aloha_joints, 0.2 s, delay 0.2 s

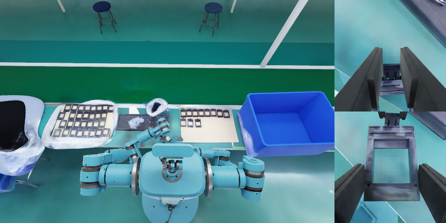R joints 127 -94 5 101 11 -81 -131, 351 32 44, 41 41 -82, 70 -71 0, 51. L joints -113 -107 153 -90 -8 117 -108, 412 90 45, 8 7 -99, 66 -76 0, 17. Camera -166 12 1403, 51 2 -86, 2 -100 -1
[-1.972, -1.873, 2.668, -1.579, -0.134, 2.050, -1.879, 0.23, 2.213, -1.635, 0.085, 1.765, 0.194, -1.421, -2.289, 0.71]

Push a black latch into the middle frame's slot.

[-1.964, -1.878, 2.620, -1.589, -0.155, 2.054, -1.900, 0.04, 2.214, -1.637, 0.085, 1.766, 0.197, -1.418, -2.291, 0.56]
